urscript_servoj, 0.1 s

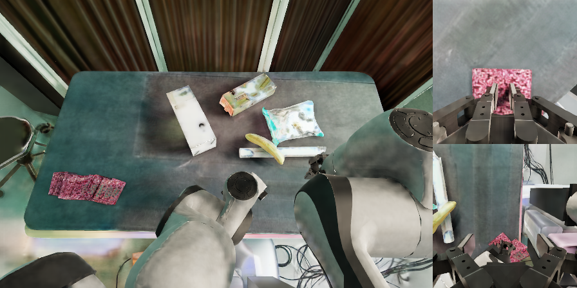R joints -1 -40 0 -154 1 112 44, 323 -254 300, -3 2 -100, -100 1 3, 85. L joints -63 21 15 -141 -20 161 -26, 338 -89 23, 1 -3 -100, -76 -65 1, 17. Camera 206 -25 866, 41 0 -91, 0 -100 -1
servoj([-0.0110, -0.7020, -0.0087, -2.6930, 0.0146, 1.9599, 0.7655]) # right
rq_move(0) # right
servoj([-1.1053, 0.3719, 0.2690, -2.4563, -0.3504, 2.8169, -0.4470]) # left
rq_move(203) # left

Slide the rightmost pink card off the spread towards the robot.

servoj([-1.0360, 0.4957, 0.2487, -2.3278, -0.3538, 2.7853, -0.3747]) # left
